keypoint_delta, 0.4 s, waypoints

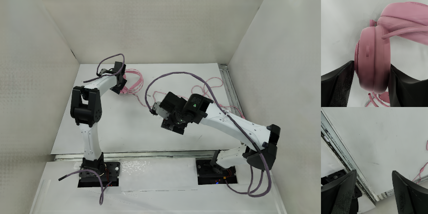R 89 643 292, -19 93 30, 31 -23 92, 59. L -268 788 615, -38 80 47, 45 -28 85, 51. Camera 857, 0 86 51, 100 0 0

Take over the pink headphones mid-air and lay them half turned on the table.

R500500500499501496501499504 L499498499513495520490509477
